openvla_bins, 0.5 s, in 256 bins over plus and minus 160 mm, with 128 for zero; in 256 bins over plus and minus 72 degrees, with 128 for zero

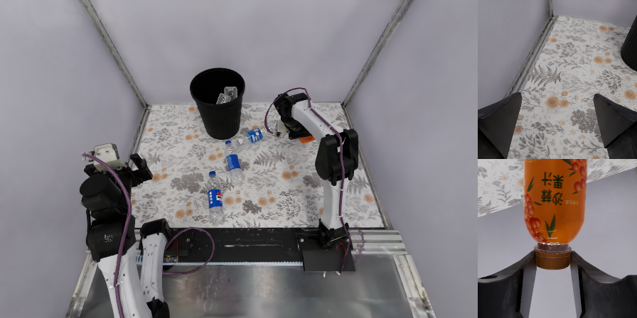R 323 -122 859, 61 21 77, 4 -97 23, 39. L -345 16 628, -29 -71 64, 96 -26 14, 84. Camera 855, -1 -51 -86

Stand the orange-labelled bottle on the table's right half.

191 134 157 111 139 117 29 128 128 128 128 128 128 244
